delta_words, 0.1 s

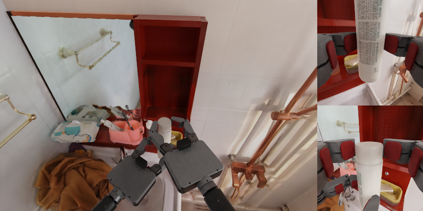R 23 431 433, -39 2 92, 92 2 39, 26. L 29 552 423, 60 1 80, 80 1 -60, 34. Base. Camera 730, 0 63 78, 100 0 0

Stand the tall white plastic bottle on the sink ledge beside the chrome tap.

R right 1 up 5 away 2 tipaway 0 close 24 L right 4 up 1 away 5 tipaway 0 close 31 B500500500
